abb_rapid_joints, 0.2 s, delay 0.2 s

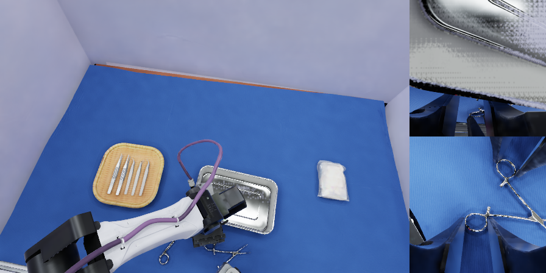R joints 74 70 6 31 14 9, 108 -51 19, 45 71 -54, 84 -54 -1, 28. L joints -52 117 78 -49 2 -72, 192 -7 13, -2 -4 -100, 35 -94 3, 27. Camera 143 -1 749, 45 7 -89, 17 -99 0
T_ROB_R: MoveAbsJ [74.2,70.4,6.3,30.6,14.4,9.3], vmax, fine, tool0;
T_ROB_R: g_MoveTo 27.7;
T_ROB_L: MoveAbsJ [-52.1,116.9,78.0,-49.3,2.1,-72.4], vmax, fine, tool0;
T_ROB_L: g_MoveTo 27.5;

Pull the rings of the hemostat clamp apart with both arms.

T_ROB_R: MoveAbsJ [74.4,70.7,6.5,30.9,11.9,7.1], vmax, fine, tool0;
T_ROB_R: g_MoveTo 43.7;
T_ROB_L: MoveAbsJ [-52.3,115.6,75.7,-50.5,1.8,-74.7], vmax, fine, tool0;
T_ROB_L: g_MoveTo 39.8;
